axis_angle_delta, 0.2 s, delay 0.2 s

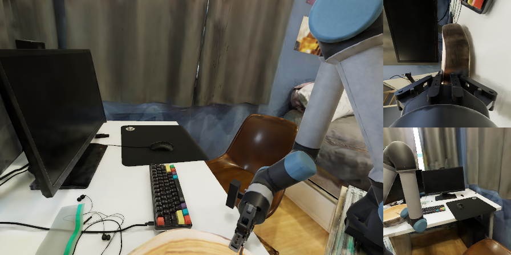R 250 375 71, -17 98 -11, 2 -11 -99, 17. Camera 155 686 454, 61 -70 -36, -72 -69 13

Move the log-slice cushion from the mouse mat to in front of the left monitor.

position: 0.0 0.0 -0.5; rotation: -1.00 0.06 -0.03 1.3; gripper: 0.0
